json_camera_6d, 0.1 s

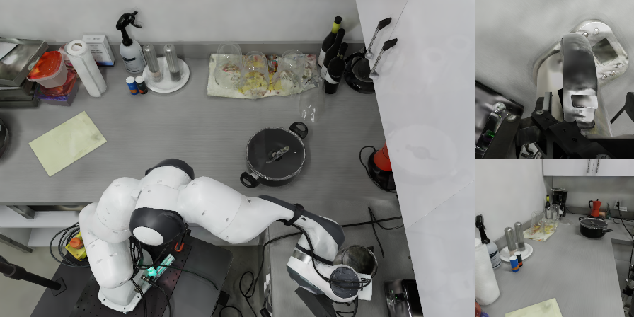R 291 389 1167, 15 33 93, -62 -71 34, 75. Camera 1474, 0 -45 -89
{"arm": {"position": [0.291, 0.389, 1.167], "rotation": [-0.774, 0.625, -0.098, -0.616, -0.709, 0.344], "gripper": 0.075}}

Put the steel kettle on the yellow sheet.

{"arm": {"position": [0.315, 0.390, 1.202], "rotation": [-0.753, 0.648, -0.117, -0.642, -0.683, 0.348], "gripper": 0.074}}
